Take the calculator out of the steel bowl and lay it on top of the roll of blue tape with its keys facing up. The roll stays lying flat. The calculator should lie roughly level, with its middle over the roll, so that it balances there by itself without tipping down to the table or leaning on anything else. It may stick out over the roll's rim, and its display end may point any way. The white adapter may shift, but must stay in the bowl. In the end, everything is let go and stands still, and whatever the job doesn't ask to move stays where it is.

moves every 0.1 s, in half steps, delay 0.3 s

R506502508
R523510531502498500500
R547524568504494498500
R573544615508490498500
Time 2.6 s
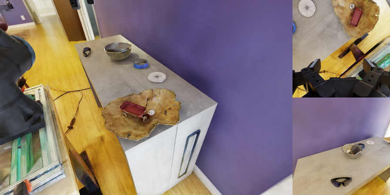C541 R456517376499600500485500401085

R591568668512486497500
R595596722516482499500
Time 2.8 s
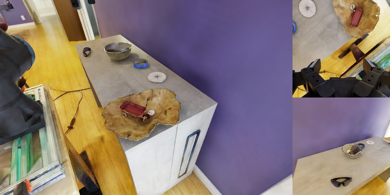C541 R457517377499600500486500401085

R572582687512484499500
R556606725514482501500
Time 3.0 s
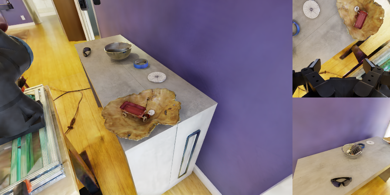C541 R462520385499600502488502401085

R533634760516480501500
R519612713512484503500
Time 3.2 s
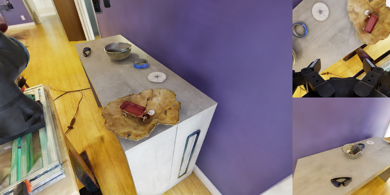C541 R468526398500600506492506400085

R491640746514482503500
R484608681510488504500
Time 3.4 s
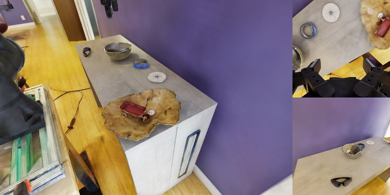C541 R472531410500600508495508400085

R459636712512486505500
R430660733514484507500
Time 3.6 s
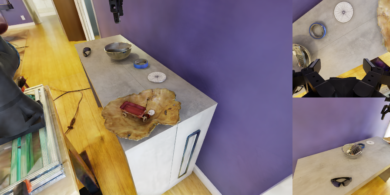C541 R473539425499599511499511401085

R436634689510486506500
R411650696512486507500
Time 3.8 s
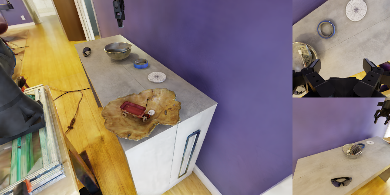C541 R472546437498599513502513401085

R396650682510486506500
R393644666510486506500
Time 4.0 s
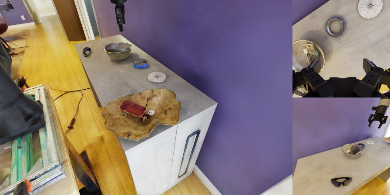C541 R468555451497599516505516401085

R404620630508488506500
R430584587504492504500
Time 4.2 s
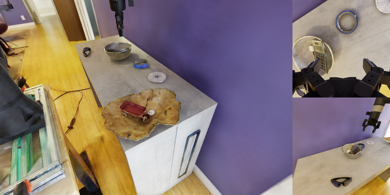C541 R463563461495598518508518402085

R456552550502496504500
R475528525
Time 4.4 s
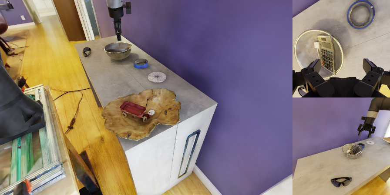C541 R458570469494598519510520403085

R487516511
R494508506
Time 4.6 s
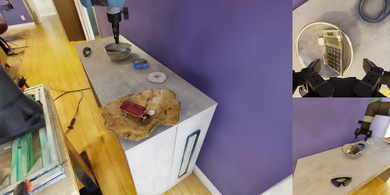C541 R454576475492598521512521403085

R496506502
R498504502
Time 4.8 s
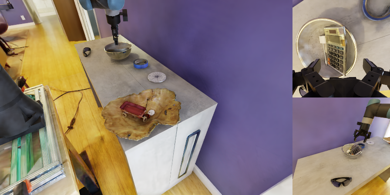C541 R452578477492597521512522403085

hold
hold
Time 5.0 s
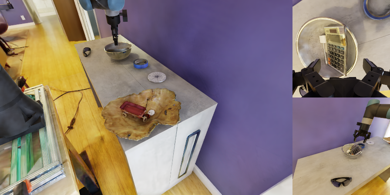C541 R452578478491597521512522403085

hold
hold
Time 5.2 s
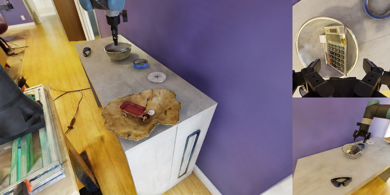C541 R451578478491597521512522403085

hold
R498510500500500500460
R498520500498500500460
R498530502498502500460
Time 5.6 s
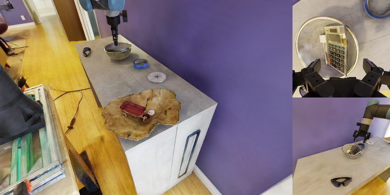C541 R451578478491597521512522403085

R496536502
R496540502496502500460
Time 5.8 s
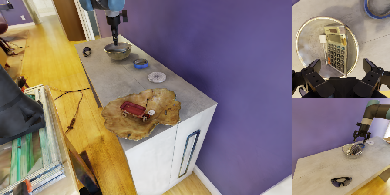C541 R451579478491597521512522403085

R496544502496502500471
R496544502496502500484
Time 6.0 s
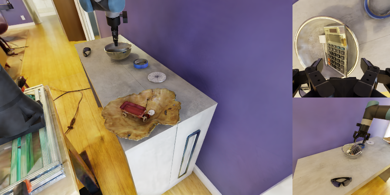C541 R451580478491598520511521403062

R496544502498502500488
R496542504498502500493
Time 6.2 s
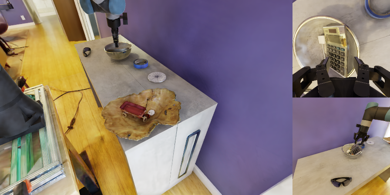C541 R451583479491598520511521403045

R496542504
R496540504
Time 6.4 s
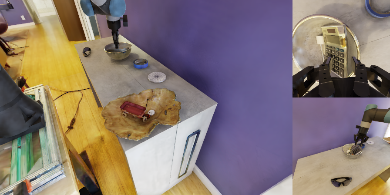C541 R451585479491598519510520403035

R494540504
R496534504
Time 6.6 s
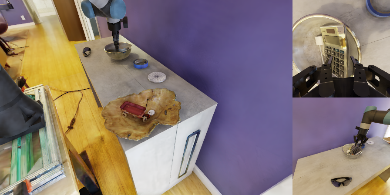C541 R451588479491598519510520403033

R496530504
R496522502
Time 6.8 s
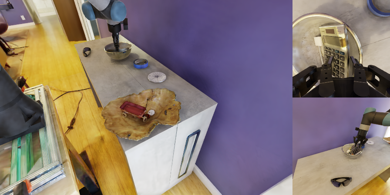C541 R451590480491598519510520403033

R498514500
R498508500500500500467
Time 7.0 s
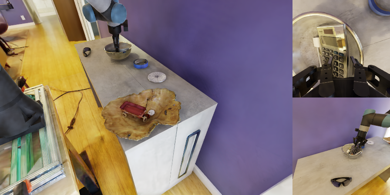C541 R450592480491598519510520402033

R500504500500500500467
R500504498500500500467
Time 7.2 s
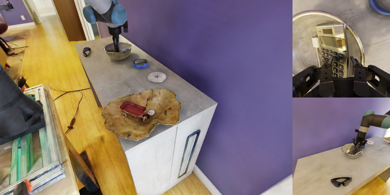C541 R450593480491598519510520402033

hold
R498502498500500500472
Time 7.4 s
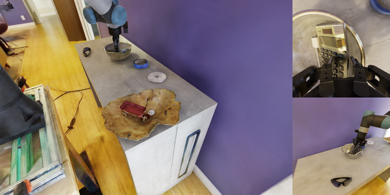C541 R450593481491598519510520402033

R498502498500500500472
R498502496500500500472
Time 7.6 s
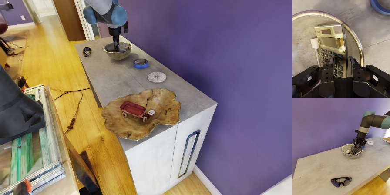C541 R450593481491598519510520403028

R498502496
R498502496
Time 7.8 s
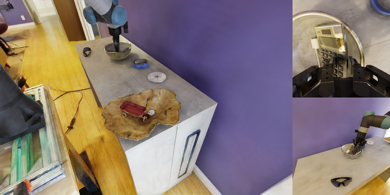C541 R450593481492598519510520403028

R498502496
R498502496
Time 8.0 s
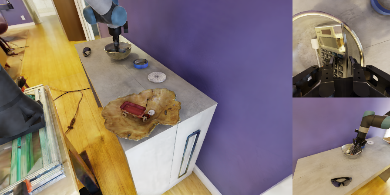C541 R450593481492598519510520403028

R498496498508500502490
R498488498518500503490
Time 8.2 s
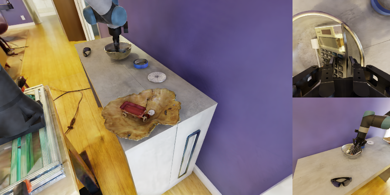C541 R450593481492598520510521403028

R498482498532502505490
R500476498542502506490
R500470502552502506474
R500466504556502506475
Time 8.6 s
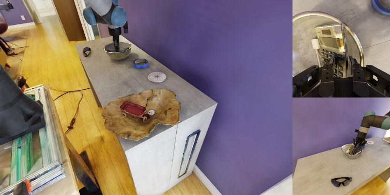C541 R450593481491597522510523403027

R502464506558504506478
R502464506558504506479
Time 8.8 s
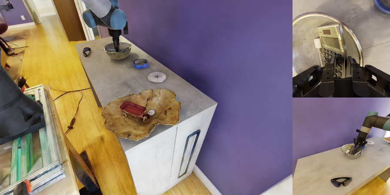C541 R450592481490594533508533406022

R504452496554502506480
R505446486550502506480
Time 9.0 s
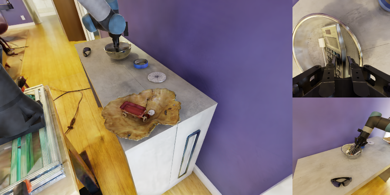C541 R450591481489589544507544411020

R505426468548500508490
R508408456548500508490
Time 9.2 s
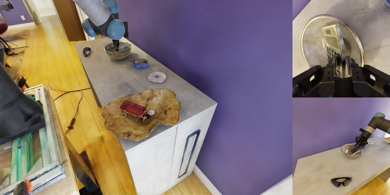C541 R450589482488585552506552415020

R510382442548500508490
R513362434548500508490
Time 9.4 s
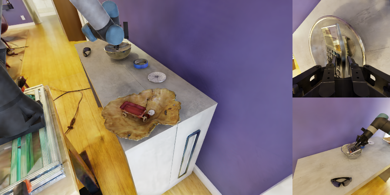C541 R450586481487577562505563423020

R539356428538516504490
R561354425526532499490
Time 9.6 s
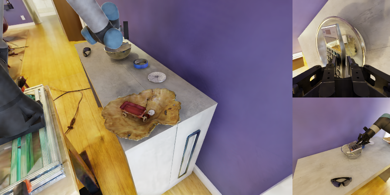C541 R451582479486572568504569427020

R588360420516546495490
R575394437510540496490
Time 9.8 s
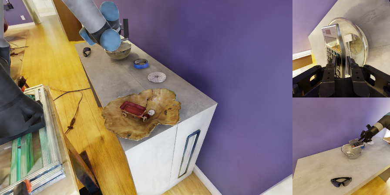C541 R452572474485563576501577436020

R585402434506546494490
R593404428504550494490
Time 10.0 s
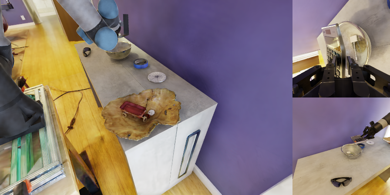C541 R455566471488560579498579439020

R606398420502556494490
R585418436502546494490
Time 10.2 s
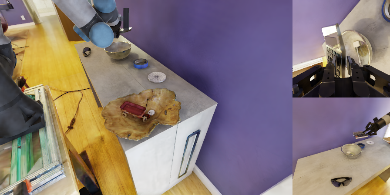C541 R461558466498558581492581442020

R560440453502532496490
R535462471502518498490
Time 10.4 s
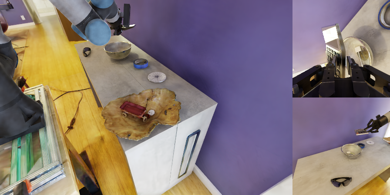C541 R467552462508558581487581443020

R517478485500510498490
R508486492
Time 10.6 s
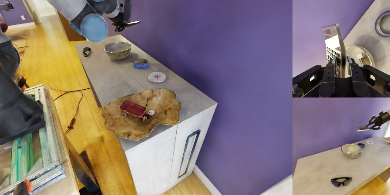C541 R472548458516558580482582445020

R504490494
R502492496
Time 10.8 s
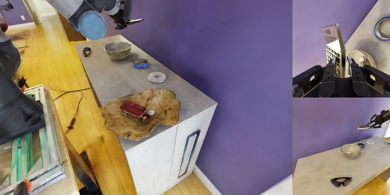C541 R474546457518557580481582446020

R500496498
hold
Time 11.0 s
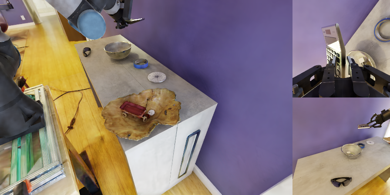C541 R474546456519557580480582446020

hold
hold
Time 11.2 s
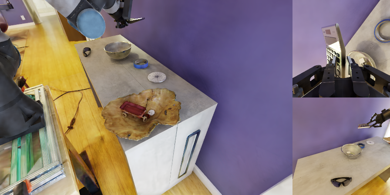C541 R475545456520557579480582446020

hold
R500510502
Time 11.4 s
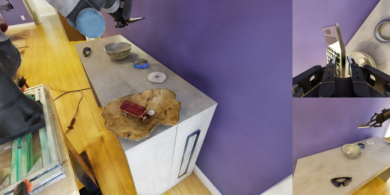C541 R475545456520557579480582446020

R508532506496508500490
R518564511492518500490
R527602515488532497490
R535634518486546497490
R535654516488558493490
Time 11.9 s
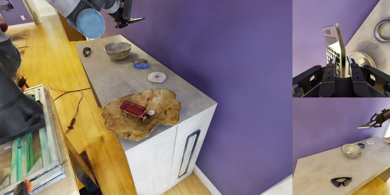C541 R475547456522558578479581446020

R532664511492568492490
R522664501499572488490
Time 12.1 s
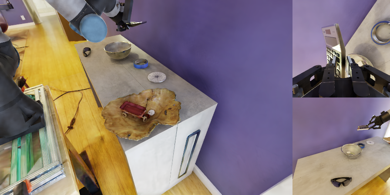C541 R476551457526560576477580445020

R508654490507574486490
R495638478513572485490
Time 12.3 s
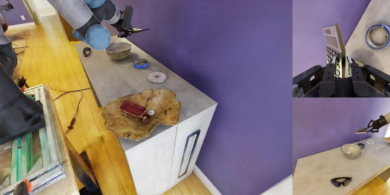C541 R479563458537562569470578446020

R483616469517566485490
R479592465519558487490
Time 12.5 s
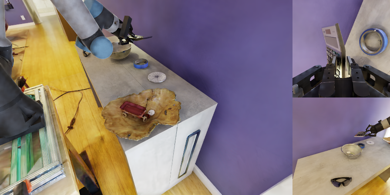C541 R481573458549562562464579450020

R479566469517544489490
R485542479512528493490
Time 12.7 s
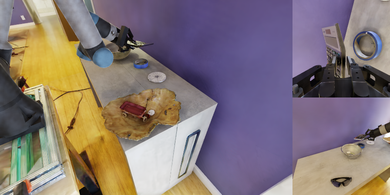C541 R480579457557559557460580456020

R491526488508516494490
R494514496504508496490
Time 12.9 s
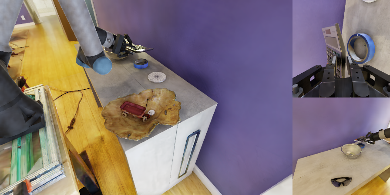C541 R479586454567555550457584466020

R498508500
R500504502
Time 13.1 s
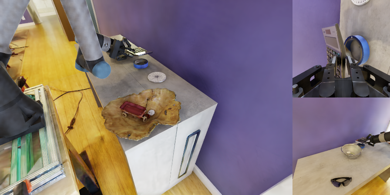C541 R478588453570553548457585470020

hold
hold
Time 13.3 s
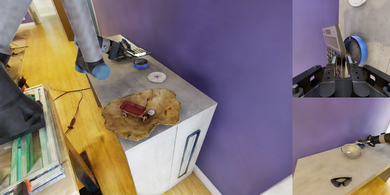C541 R478589453572552547457585471020

hold
hold
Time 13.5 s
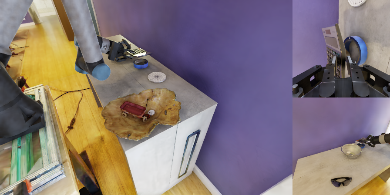C541 R478589453572552547457586472020

hold
hold
